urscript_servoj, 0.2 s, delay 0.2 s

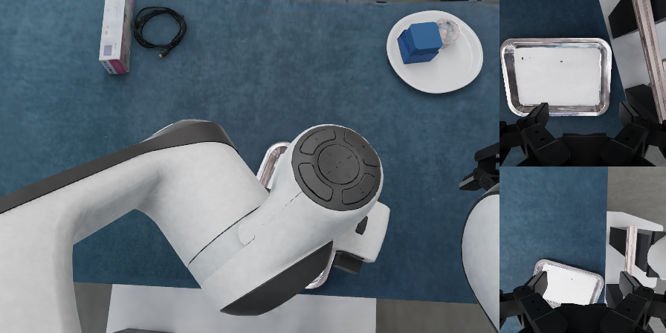R joints -3 -42 -6 -155 -3 111 38, 312 -301 299, -4 2 -100, -100 -2 4, 85. L joints -30 -5 -19 -143 -2 138 14, 303 -95 175, 0 1 -100, -96 28 0, 85. Camera 208 -41 794, 29 3 -96, 9 -100 0
servoj([-0.0541, -0.7318, -0.0989, -2.7025, -0.0603, 1.9362, 0.6635]) # right
rq_move(0) # right
servoj([-0.5154, -0.0886, -0.3364, -2.4986, -0.0316, 2.4103, 0.2377]) # left
rq_move(1) # left

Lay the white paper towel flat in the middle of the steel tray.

servoj([-0.5109, -0.0661, -0.3412, -2.4806, -0.0338, 2.4123, 0.2407]) # left
rq_move(0) # left
